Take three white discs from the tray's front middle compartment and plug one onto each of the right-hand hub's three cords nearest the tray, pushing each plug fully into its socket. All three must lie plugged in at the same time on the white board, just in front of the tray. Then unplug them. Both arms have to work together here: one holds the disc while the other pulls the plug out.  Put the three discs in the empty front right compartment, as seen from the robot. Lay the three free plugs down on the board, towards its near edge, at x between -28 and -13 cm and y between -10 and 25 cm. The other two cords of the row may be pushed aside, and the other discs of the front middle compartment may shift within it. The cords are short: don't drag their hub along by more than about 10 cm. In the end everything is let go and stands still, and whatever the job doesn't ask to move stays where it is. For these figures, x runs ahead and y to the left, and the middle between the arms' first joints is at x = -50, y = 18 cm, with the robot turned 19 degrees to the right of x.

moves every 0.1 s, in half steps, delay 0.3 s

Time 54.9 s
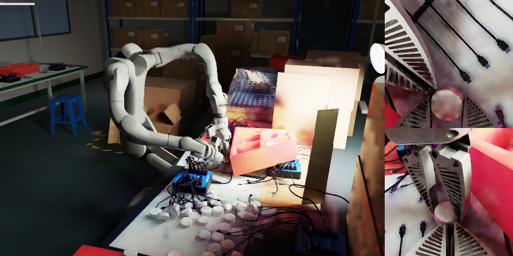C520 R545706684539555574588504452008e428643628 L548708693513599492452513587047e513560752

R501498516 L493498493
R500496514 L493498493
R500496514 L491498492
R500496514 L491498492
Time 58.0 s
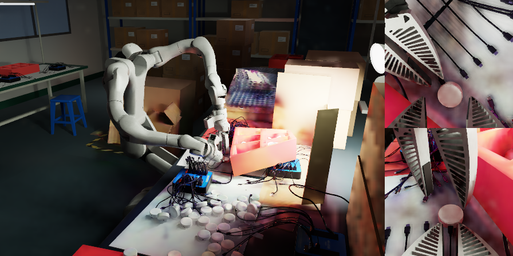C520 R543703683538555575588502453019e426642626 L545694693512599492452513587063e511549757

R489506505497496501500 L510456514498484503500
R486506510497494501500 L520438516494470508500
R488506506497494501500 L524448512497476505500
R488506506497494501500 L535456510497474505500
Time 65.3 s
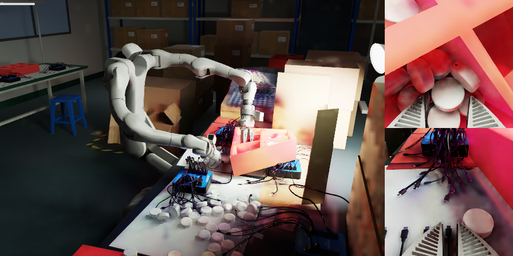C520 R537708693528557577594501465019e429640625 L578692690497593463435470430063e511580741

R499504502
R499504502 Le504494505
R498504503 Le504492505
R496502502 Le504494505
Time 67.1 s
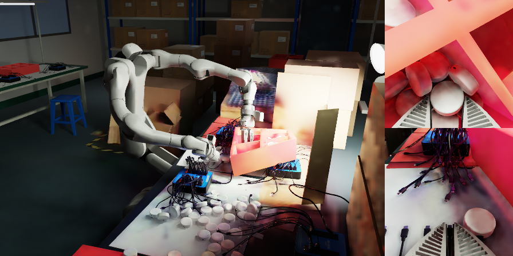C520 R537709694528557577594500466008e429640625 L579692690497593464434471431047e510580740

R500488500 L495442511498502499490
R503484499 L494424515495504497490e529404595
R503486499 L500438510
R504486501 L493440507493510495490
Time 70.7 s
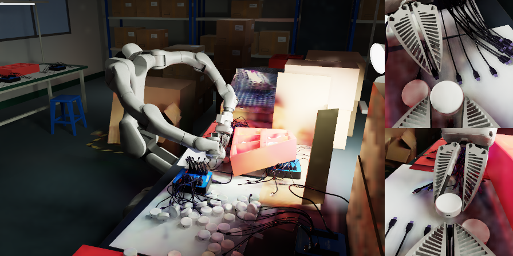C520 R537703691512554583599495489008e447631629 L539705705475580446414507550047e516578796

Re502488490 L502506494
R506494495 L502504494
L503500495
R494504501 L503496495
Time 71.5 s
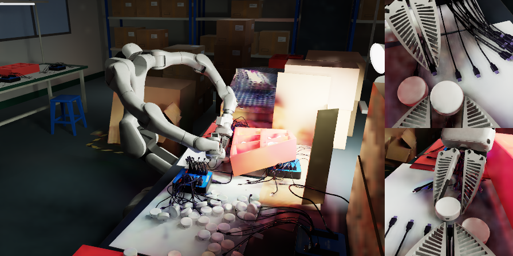C520 R537703691511554583599496489008e448630628 L538707705475580446414507550047e517580795

L502496497
hold
hold
hold
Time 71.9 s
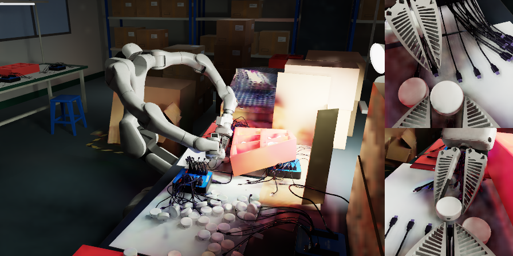C520 R537703691511554583599496489008e447630628 L538707704475580445414507550047e517580795

R498500506504502498493
R496500512507504497493
R494504513
R496502512
R499500512
R499502509
R499504509
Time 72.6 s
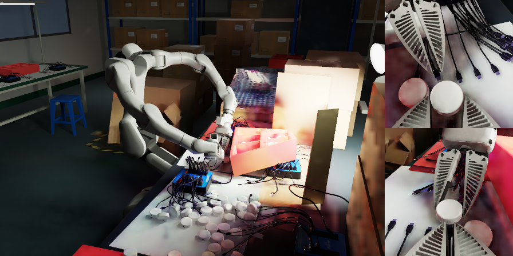C520 R537703693513552584599495488008e446631627 L538707704475580445414508550047e517580795

R498502513
R497502515e502492494
R496502517e503490492
R503494514 L499498497
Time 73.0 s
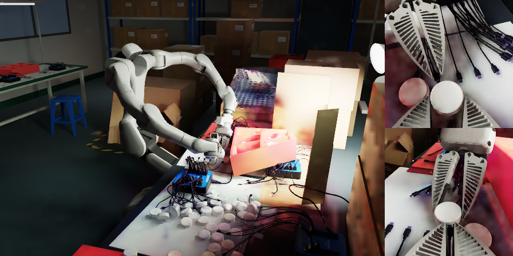C520 R538703694514552584599495486008e446631627 L539707705475580445414508550047e517580795

R503494517 L499498497
R501496513 L498498496
R499498509
R499498509
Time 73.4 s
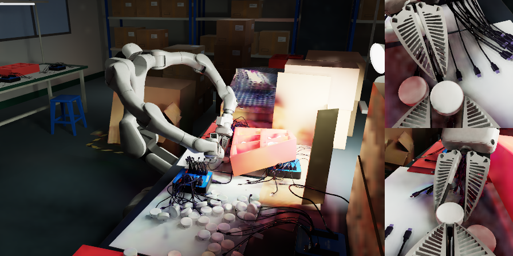C520 R537703696514552584599495487008e446630626 L539707705475580446414508550047e516580796

R499498509
R499498509
R499498509
R499498509
R499498509
R499498502501498498514 L497498498500502500514
R498498496501498498513 L497498498500502500507
R495498487500500500512 L498482503500502500507
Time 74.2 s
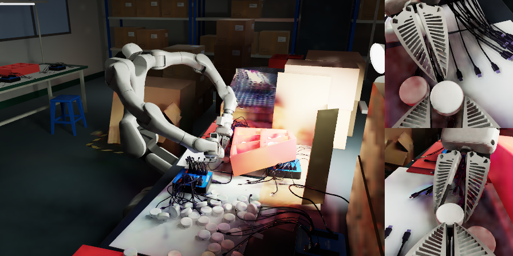C520 R537704696514552584599495487008e446630626 L539707705476580446414508550047e516580796

R493500478 L501466513
R494500481 L507448522
R497498486 L512436525
R497498493 L511448520
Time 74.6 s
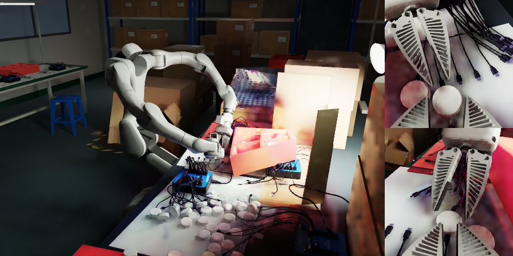C520 R537703694514552584599494487020e446630626 L538703704475580445415508551052e516577797

R493500495 L497450515506490495500e476464549
R488500499499504502500 L481442514513484492500e463452564
R486502500498508503500e475482463 L481430514512482489500
R485506497 L493456510508488491500
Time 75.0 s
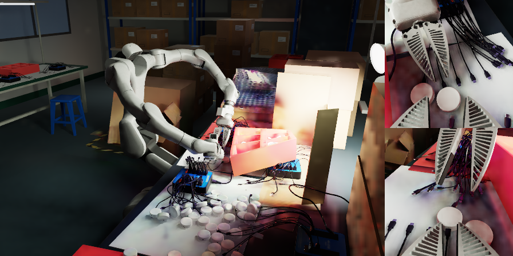C520 R536703692514552584599494487020e445629624 L538692708477581446414508550052e513570804

R492498494499506502500 L510456502512484489500
R487500498498508503500 L522444496517476485500
R485504497498506503500 L517456497512484489500
R488502496498504503500 L533476491511488491500
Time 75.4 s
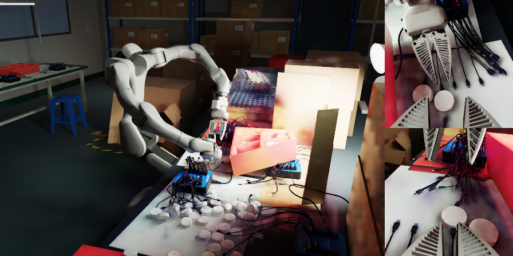C520 R534703693517553583598495483020e441627619 L536682708488586451409510540052e507562811

R487504498498506503500 L556484483512484489500
R484504499498506503500 L564484478516482487500
R483504496498506503500 L563488480516482487500
R485504497498506503500 L565488480515482489500e523496438
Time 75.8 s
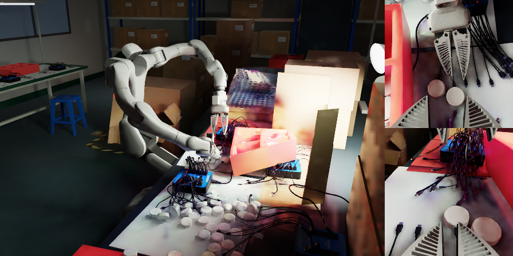C520 R532703693520554582598497478020e437625615 L544674705501590457406515530052e508556808

R485504497497506505500 L565490480515482489500e524502434
R490504498 L532508496512488496500
R491502499499504502500 L533504491512490496500
R488502499499506502500 L553494483513484492500
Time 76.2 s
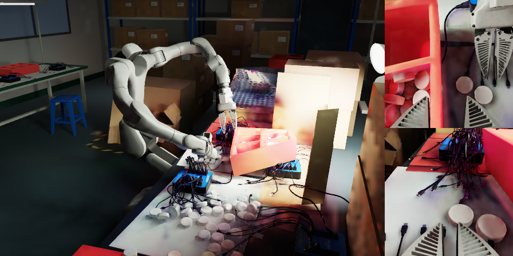C520 R529704693522556580597499474020e433623612 L558670700515593466404522519052e511552796

R484504499498506503500 L565492477515482489500
R488504499 L535500488512490494500
R494502498 L534510482513486492500
L546514476514480490500
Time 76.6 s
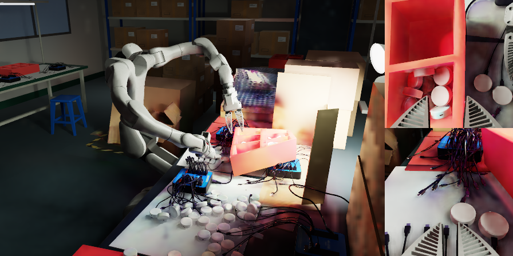C520 R528704693524557579596500471020e430622610 L568668697523594476404526512052e514552783

L539516476514484490500
L518528481512488494500
L504536483509490494500
L499538487508490496500
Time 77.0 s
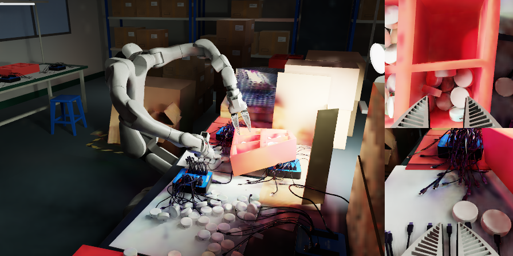C520 R527704693524557579596500471020e429622610 L577668692531594486405532504052e515553769

L496534492508492498500e489508446
L496528495506494499500e485500451
L506510487502496497500
L507506490502498497500
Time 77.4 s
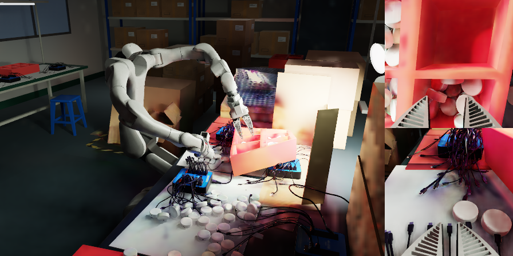C520 R527704693524557579596500471020e429622610 L577675690535594494406535499052e514557758

L501512496504498498500
L500516500504496498500
L497516501e486496468
L497516501504496501500e482492466
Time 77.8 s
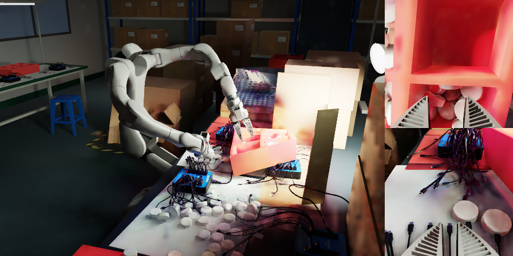C520 R527704693524557578596500471020e429622610 L579676687537593495407537498052e512557751

L508496489
L503498495
hold
L502502504
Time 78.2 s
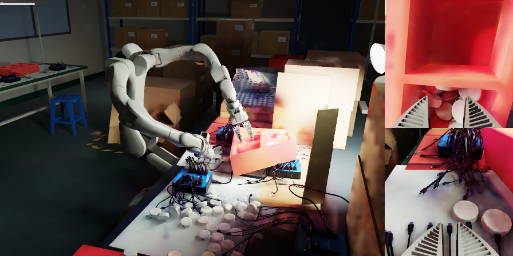C520 R527704693524557578596500471020e429622610 L578679686538593498407538496052e510557747

L502502504
L501502506
L501502506
L499502504
L501502503
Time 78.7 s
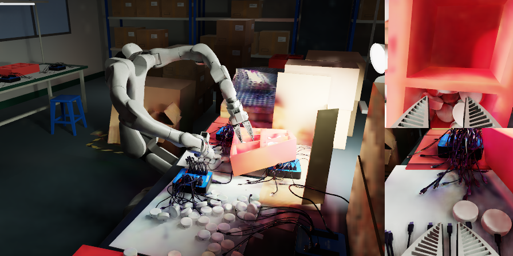C520 R527704693524557578596500471020e429622610 L579679686538593498407538497052e510557746

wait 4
L501502498
L502506497
L502510494499502502500
L502506494
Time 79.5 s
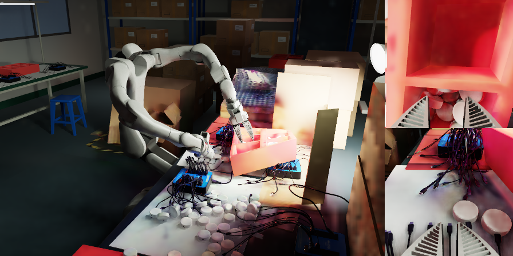C520 R527704693524557578596500471020e429622610 L579679686538593498407538496052e510558746

L502506494e490492483
L503508492499502502500e488492479
L508496481
L504496488
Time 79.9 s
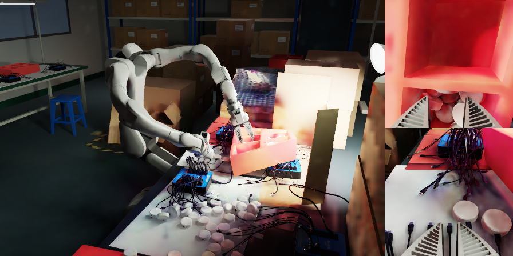C520 R527704693524557578596500471020e429622610 L579682688536593499407536497052e510558745

L503500492499500502500
L503504492
L506506492
L503510492
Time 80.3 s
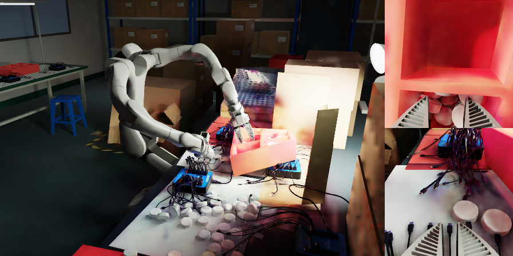C520 R527704693524557578596500471020e429622610 L579682686535593498407535497052e508558742

L503510492
L501508491
L503508492
L502510494
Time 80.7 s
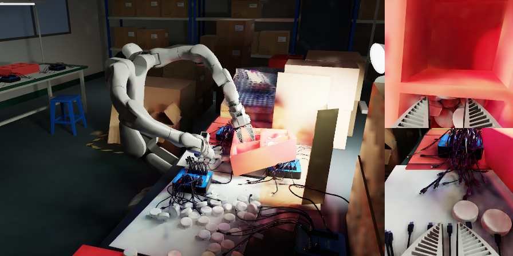C520 R527704693524557578596500471020e429622610 L580683685535594498406535497052e508559741

L502508494
L503508495e492502487
L503510495e492502487
L502502487
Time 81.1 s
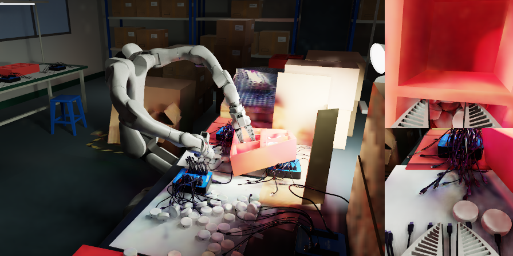C520 R527704693524557578596500471020e429622610 L581685684535594498406535497052e507561740

L502502490
L502508494
L501510496
L501506496
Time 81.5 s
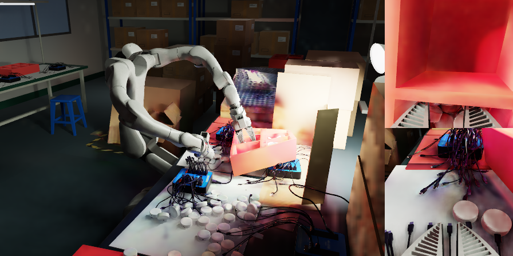C520 R527704693524557578596500471020e429622610 L582687684536593498407536497052e507562738

L499502497
L499500497
L501498496
L501498496
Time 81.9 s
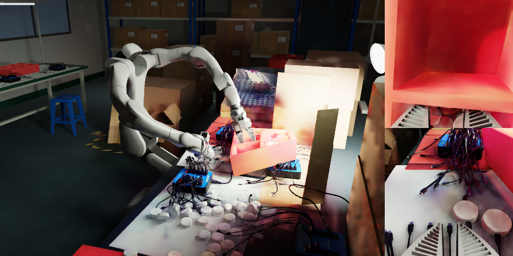C520 R527704693524557578596500471020e429622610 L582688684535594498406535497052e507562738

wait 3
L500500500500502500460
L500500500500502500460
L503498499500500500460
L503498499500500500460
L500498500500500500460
